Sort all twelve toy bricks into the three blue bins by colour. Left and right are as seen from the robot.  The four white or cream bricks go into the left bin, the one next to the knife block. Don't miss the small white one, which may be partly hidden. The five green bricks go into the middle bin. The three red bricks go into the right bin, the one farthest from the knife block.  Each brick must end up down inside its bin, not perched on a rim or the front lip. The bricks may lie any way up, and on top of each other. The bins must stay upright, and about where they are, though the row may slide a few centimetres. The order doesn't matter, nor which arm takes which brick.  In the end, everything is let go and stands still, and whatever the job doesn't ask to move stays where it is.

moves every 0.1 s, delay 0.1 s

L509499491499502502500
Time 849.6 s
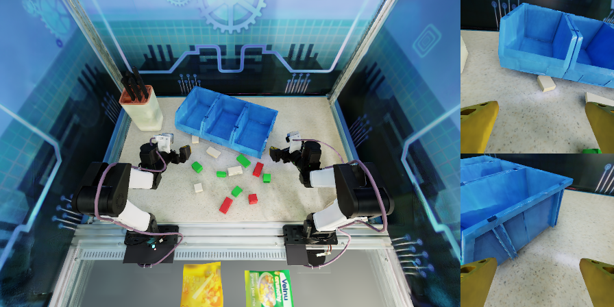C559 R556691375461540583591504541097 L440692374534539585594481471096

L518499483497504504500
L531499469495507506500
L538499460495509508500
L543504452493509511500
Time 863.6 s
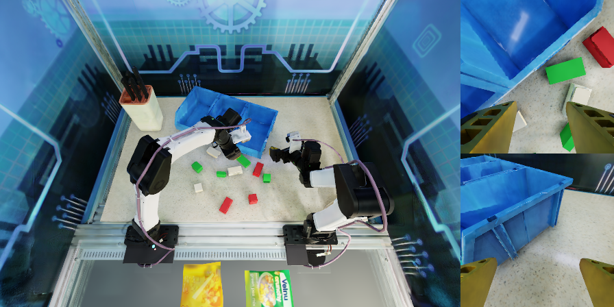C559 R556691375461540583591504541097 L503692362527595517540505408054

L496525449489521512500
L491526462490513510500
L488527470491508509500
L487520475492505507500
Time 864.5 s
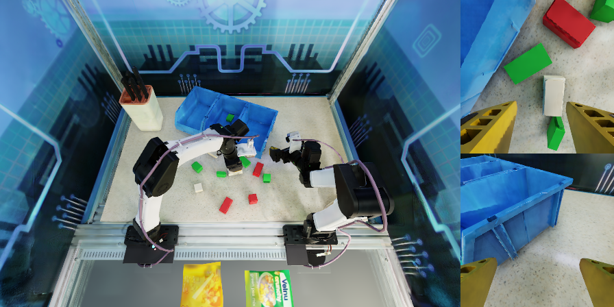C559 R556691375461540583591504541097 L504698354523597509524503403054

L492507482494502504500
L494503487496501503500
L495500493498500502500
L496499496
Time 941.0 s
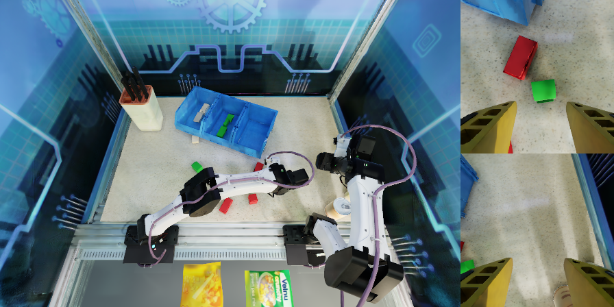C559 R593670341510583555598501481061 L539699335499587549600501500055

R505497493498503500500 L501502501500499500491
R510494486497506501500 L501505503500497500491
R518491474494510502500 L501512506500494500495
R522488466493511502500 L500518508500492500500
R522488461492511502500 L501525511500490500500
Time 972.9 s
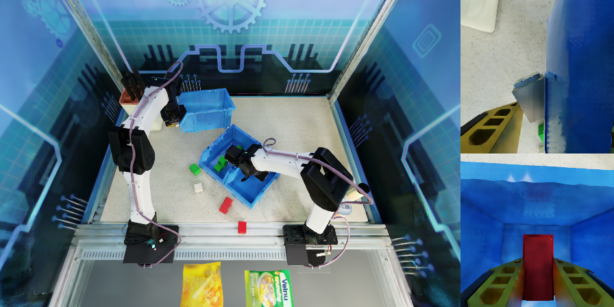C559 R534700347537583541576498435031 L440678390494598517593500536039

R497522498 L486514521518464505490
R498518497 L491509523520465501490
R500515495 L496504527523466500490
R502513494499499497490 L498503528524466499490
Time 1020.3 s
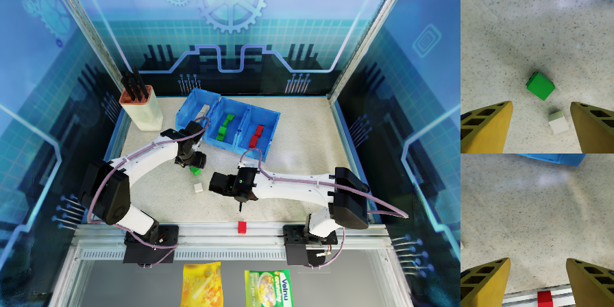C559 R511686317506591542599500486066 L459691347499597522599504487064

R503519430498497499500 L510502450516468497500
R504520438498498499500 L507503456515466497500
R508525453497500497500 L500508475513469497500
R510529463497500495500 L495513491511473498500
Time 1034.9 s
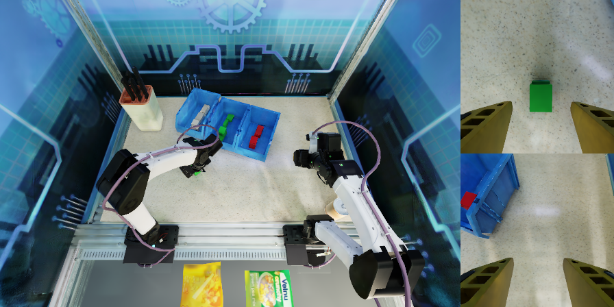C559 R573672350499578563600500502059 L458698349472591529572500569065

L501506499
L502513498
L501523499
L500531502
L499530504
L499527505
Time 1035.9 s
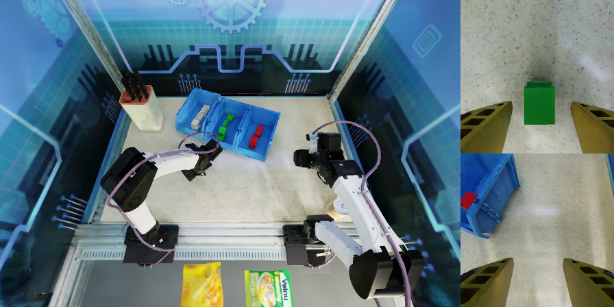C559 R573672350499577563600500502059 L459706350474591532572496569065

L496511500496500503478
L496511499496500503478
L496510499496500502489
L497507500497500502500
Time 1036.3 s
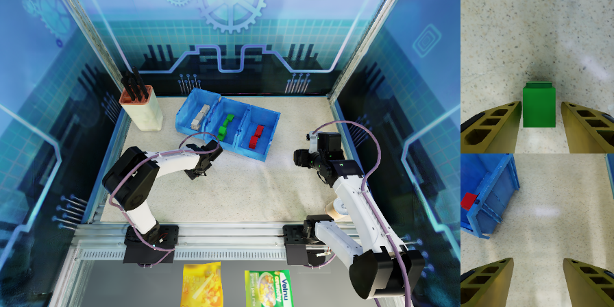C559 R573672350499577563600500502059 L459708349473591530572499569043

L498503501
hold
L501500501500501500482
L501499501500501499482
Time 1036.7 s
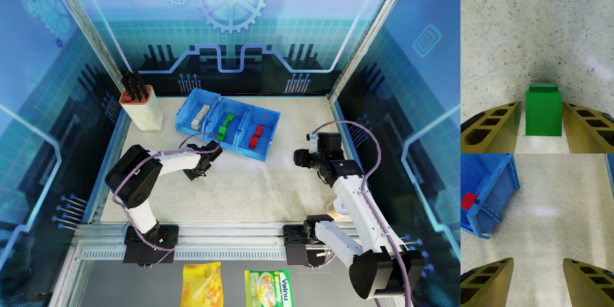C559 R573672350499577563600500502059 L458709349472591529572501569035

L502499501500501499491
L502499501500500499495
L502499501500500499495
L502499501500500499495
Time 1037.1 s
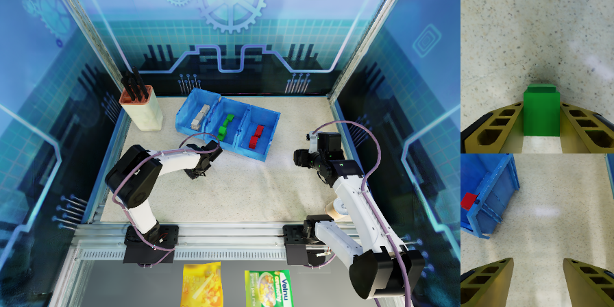C559 R573672350499577563600500502059 L458709349472591529573501569031

L502491501500500499470
L503482502
L505467505499506499490
L506455505498511500490
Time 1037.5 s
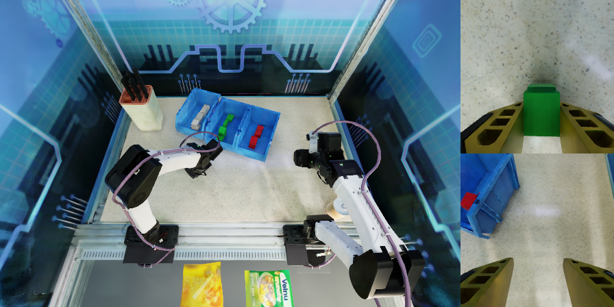C559 R573672350499578563600500502059 L459706351473592529573500568031

L506453505497515500490
L506457504496516500490
L502471500495514501490
L500481497495511501490
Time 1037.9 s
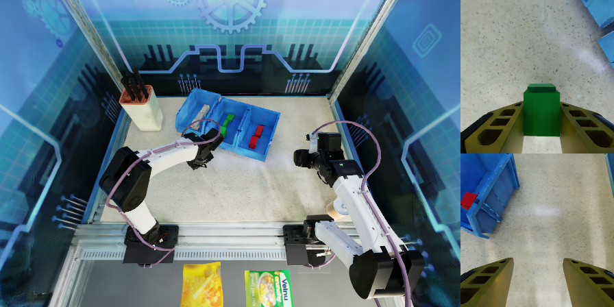C559 R573672350499578563600500502059 L463695355478592532582500557031

L498487495496507501490
L499489495498504500490
L499489496
L499490497
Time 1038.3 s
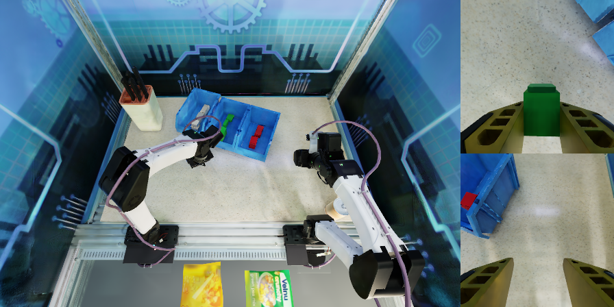C559 R573672350499578563600500502059 L462694355478593529585503553031

L499490498
L500490498
L500491499
L500493500
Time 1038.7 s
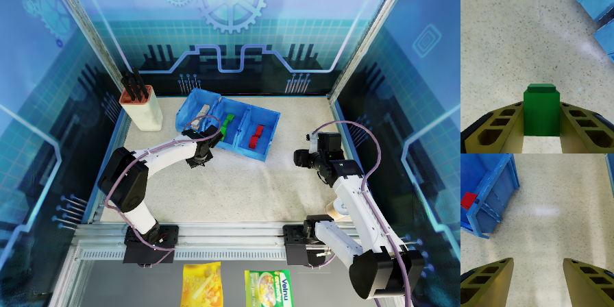C559 R573672350499578563600500502059 L462693354479593529585503552031

L500496500
hold
hold
hold
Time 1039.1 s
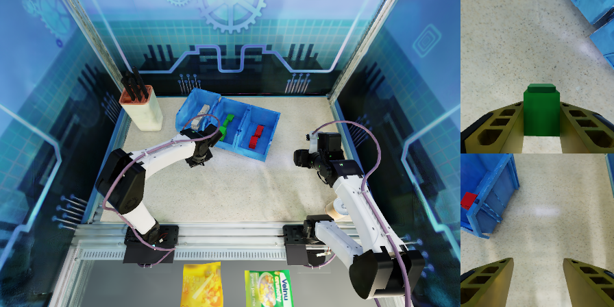C559 R573672350499578563600500502059 L462691354479593530585502552031

hold
L504490506503505500490
L508479512505510499490
L519472529509517498490
L528470542511523498490
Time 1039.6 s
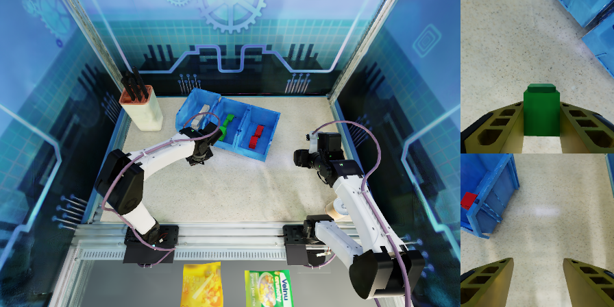C559 R573672350499578563600500502059 L464686357483592535589499546031

L537477556513526498490
L543487565513528498490
L548501571512529499490
L551507574513530499490
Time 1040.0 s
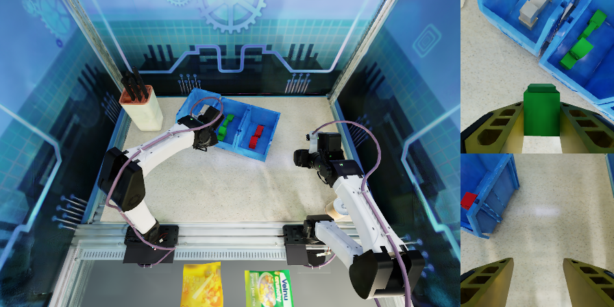C559 R573672350499578563600500502059 L474678374495588548597493522031

L552513576514531498490
L553516577516531496490
L551526577516531496490
L549533576517531495490
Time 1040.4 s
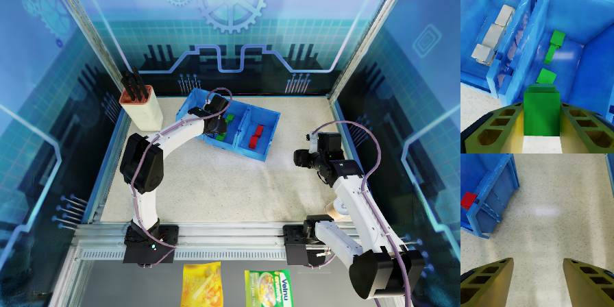C559 R573672350499578563600500502059 L486682396511582556599491494031

L544537568515527495490
L540537560514522495490
L535531549511516495490
L531526541509510495490
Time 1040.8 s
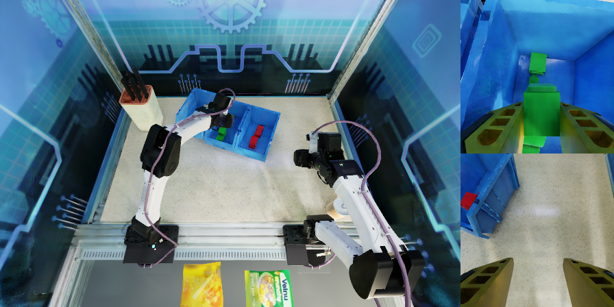C559 R573672350499578563600500502059 L494695413523578559596492473031

L524521532507506495490
L518519525506504496490
L513518518504503497490
L511517516504502497490
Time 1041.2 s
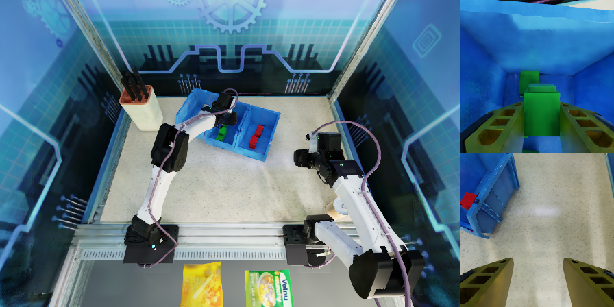C559 R573672350499578563600500502059 L499698419527575560595491469031

L510515513503502497490
L510515511503502497490
L509515509502502497490
L508515508502501497490
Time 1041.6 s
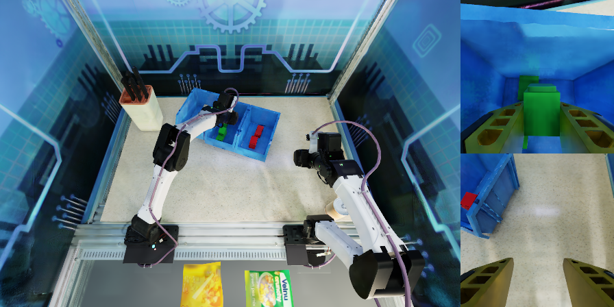C559 R573672350499578563600500502059 L499699421527575561594491468031

L508515508502501497490
L507515507502501497490
L506515506
L504511504
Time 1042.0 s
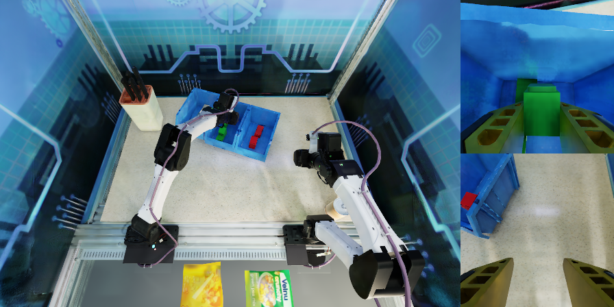C559 R573672350499578563600500502059 L500702422529574561594490467031

L503502503
hold
hold
hold
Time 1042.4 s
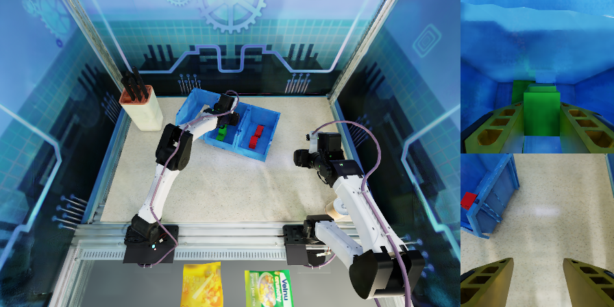C559 R573672350499578563600500502059 L501702423530573562594489467031

hold
L499502499
L499502498
L499502498
L499502499
L499502498
L499502499
L499502499500500501514
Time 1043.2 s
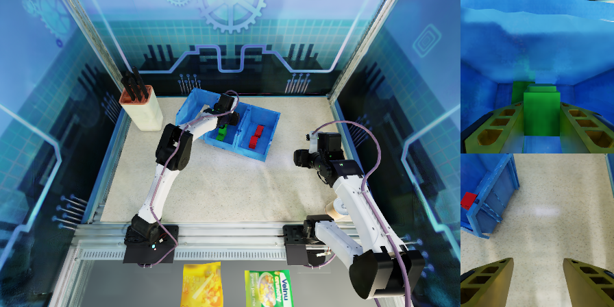C559 R573672350499578563600500502059 L501703423530573562594489467031

L499500499500500501508
L499500499500500500506
hold
hold
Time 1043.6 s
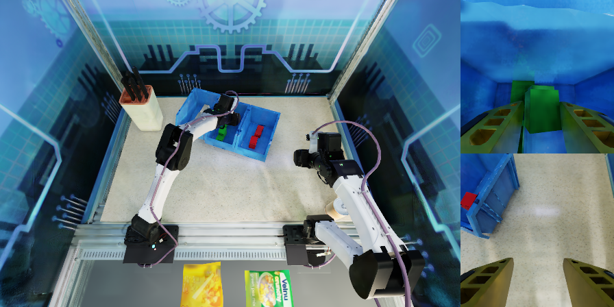C559 R573672350499578563600500502059 L501703423530572562594489467039

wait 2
L498487495
L496473491
L491452482
L487431475
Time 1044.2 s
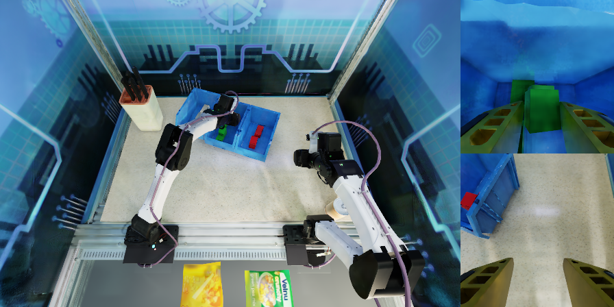C559 R573672350499578563600500502059 L500702421529574560594490467038

L481412468
L477402463504500499500
L467414453504500500500
L459430446502500502500
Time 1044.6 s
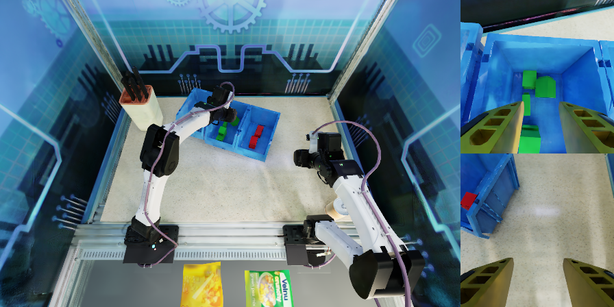C559 R573672350499578563600500502059 L494678410530573562594490467038

L450454439501500503509
L447467438501501504509
L445481437502501504512
L446485440504502503508
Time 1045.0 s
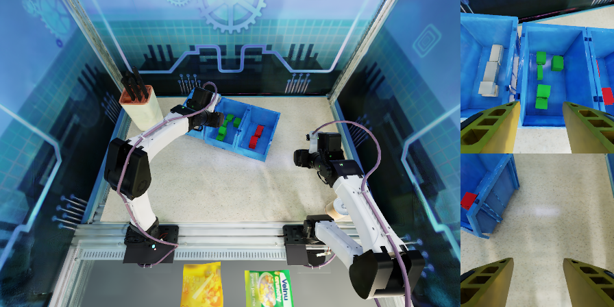C559 R573672350499578563600500502059 L476669389526575561595492469050

L447490441505503502507
L450489444507503501500
L457487451508504501500
L462487456508504501500
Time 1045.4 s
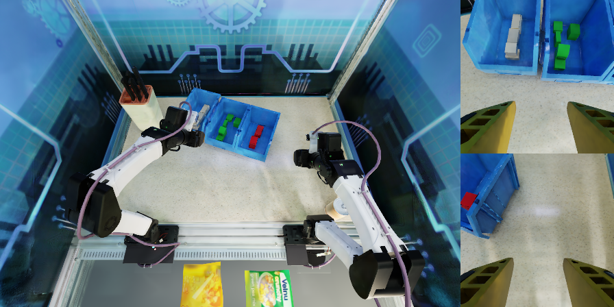C559 R573672350499578563600500502059 L457671368522576561596495471057

L471489466507505502500
L477494471504505503500
L487496479502505503500
L492497484502505502500
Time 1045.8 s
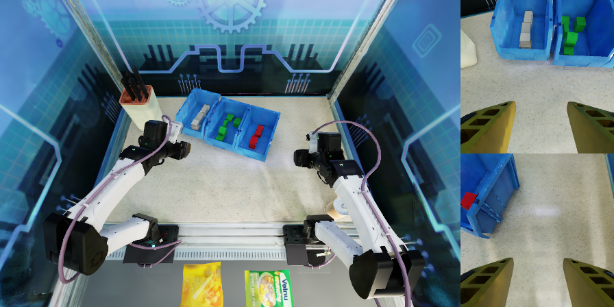C559 R573672350499578563600500502059 L447670359521574564595498470057

L498495490502504501500
L500494493501503501500
L502493496502503500500
L502492497502503500500
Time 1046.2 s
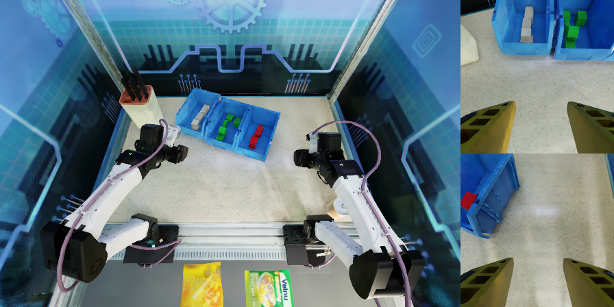C559 R573672350499578563600500502059 L446671357521574564595499469057

L502492498502503500500
L502492498502503500500
L501492498
L501493499
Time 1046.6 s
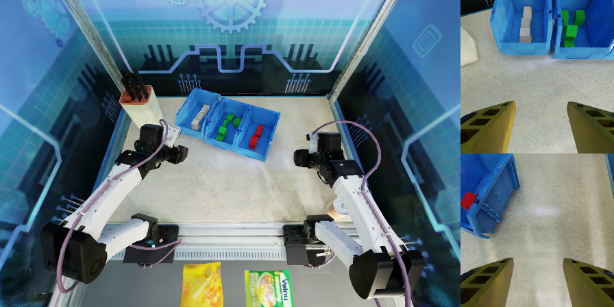C559 R573672350499578563600500502059 L446670356523574564594499467057

L501495500
L500496501
L500496502
L500496502
